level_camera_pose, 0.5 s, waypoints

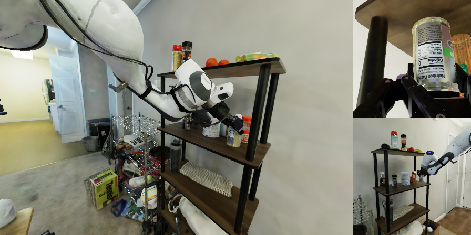R 258 154 480, 70 70 13, -19 0 98, 55. Camera 247, 1 22 98, 100 -2 0
R565538370570570513481500598055

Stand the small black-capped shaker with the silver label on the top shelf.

R539522365570569517476500597015
